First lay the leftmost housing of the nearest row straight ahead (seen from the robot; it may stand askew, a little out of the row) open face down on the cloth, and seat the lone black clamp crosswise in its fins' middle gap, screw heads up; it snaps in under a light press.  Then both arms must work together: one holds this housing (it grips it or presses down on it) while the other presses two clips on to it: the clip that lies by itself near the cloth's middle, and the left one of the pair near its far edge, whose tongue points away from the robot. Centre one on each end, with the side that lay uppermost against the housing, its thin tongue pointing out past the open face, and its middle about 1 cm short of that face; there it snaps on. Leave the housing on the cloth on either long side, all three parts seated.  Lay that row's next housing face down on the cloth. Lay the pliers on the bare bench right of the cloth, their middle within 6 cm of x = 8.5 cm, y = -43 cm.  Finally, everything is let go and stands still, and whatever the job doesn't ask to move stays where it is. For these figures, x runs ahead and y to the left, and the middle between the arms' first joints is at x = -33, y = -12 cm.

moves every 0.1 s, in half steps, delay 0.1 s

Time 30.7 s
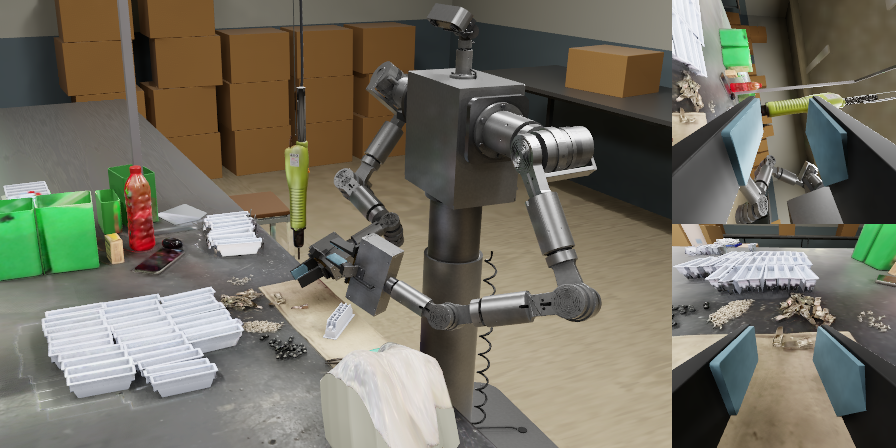C520 R476700700416541464460500592042e510660781 L499650638427474563526404491032e613655576

L474368514457504546500e429412439
L483374511455504545500e439402445
L491380507458502544500e452398452
L496392505461498541500e466402460
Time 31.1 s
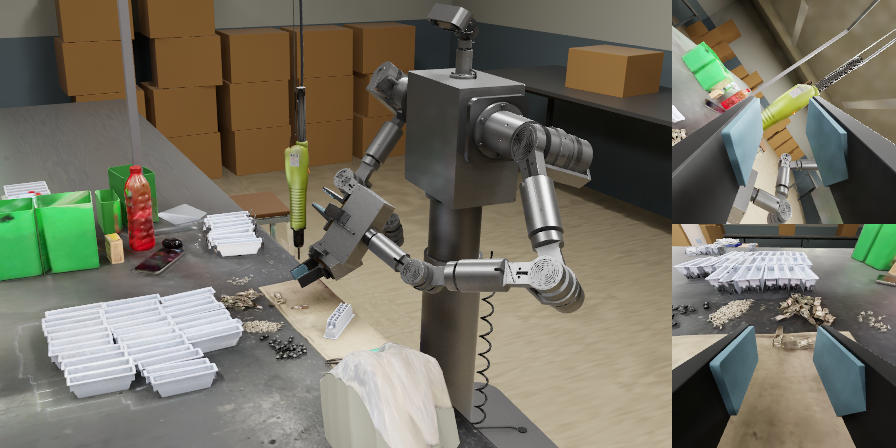C520 R476700700416541464460500592042e510660781 L495622641439473574557420519032e599636564

L501408503465496536500e480410469
L506428500472496528500e489424477
L504448500480498520500e497444486
L503470499489498513500e498468493
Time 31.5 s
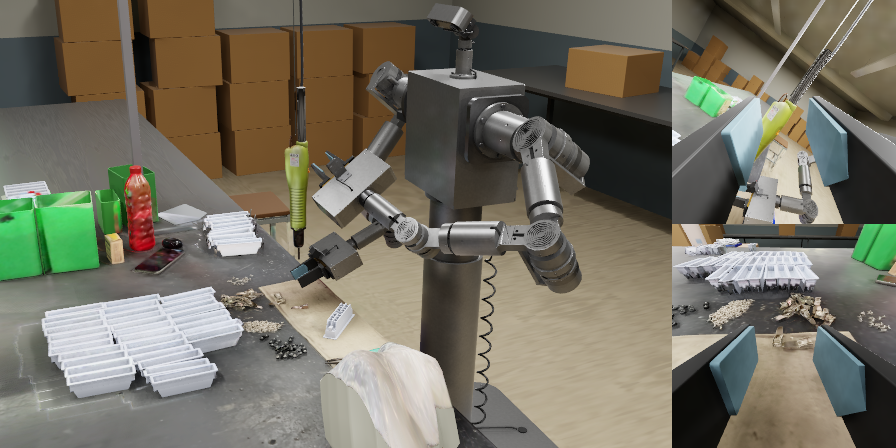C520 R476700700416541464460500592042e510660781 L495605642443477579574443537033e594619558

L503488499496498505500e501488498
hold
hold
hold
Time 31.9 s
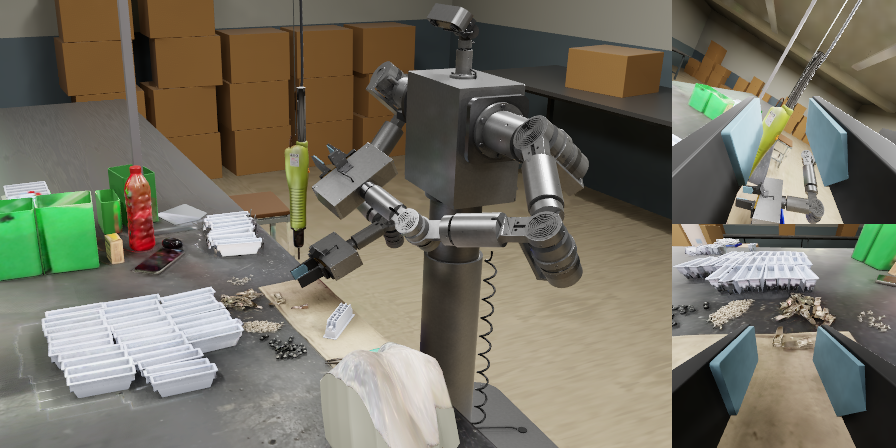C520 R476700700416541464460500592042e510660781 L496602642443477579576448539033e594616557

hold
L494504500e496500500
L477512494496494500500e490506505
L454526487491486501500e485514507
L434538482487480501500e474520512
L417550476480476501500e468524516
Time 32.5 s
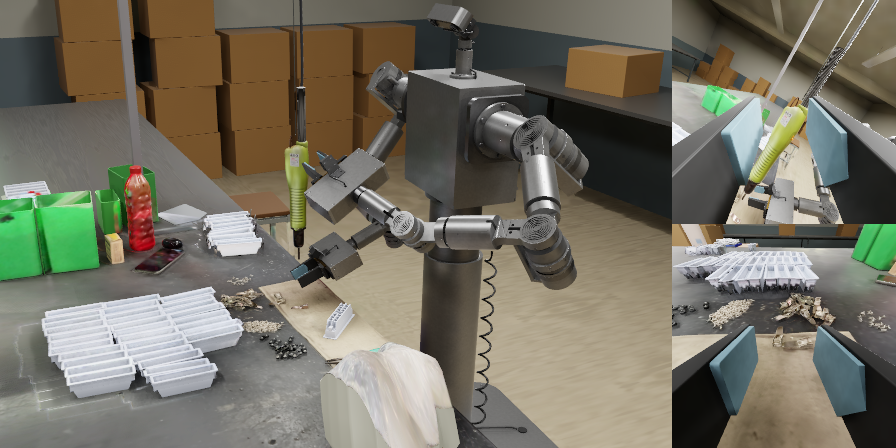C520 R476700700416541464460500592042e510660781 L488607640437481576572450548033e591618558

L406562472477474500500e460528521
L399572469474470497500e454532528
L395584466470470495500e450534532
L397596466467472492500e445534539
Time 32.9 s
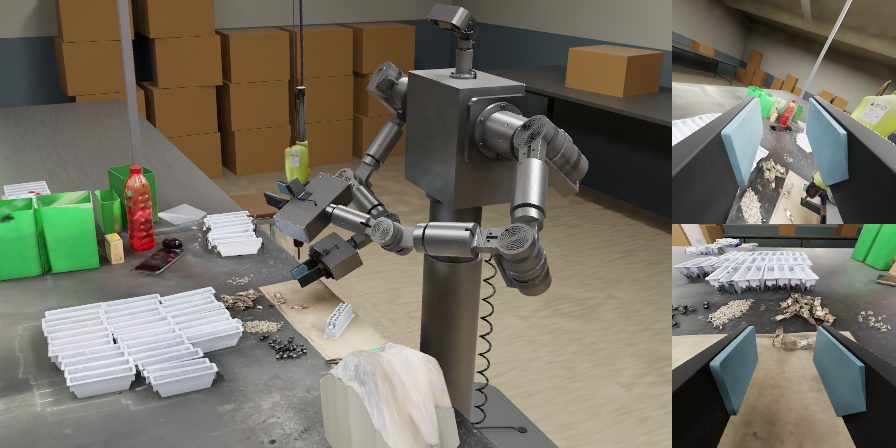C520 R476700700416541464460500592042e510660781 L467623633422497562558461571033e582624563

L404606471464474487500e443532545
L415614477463478480500e441528549
L427622484462482475500e439526554
L446622497461490473500e441528561
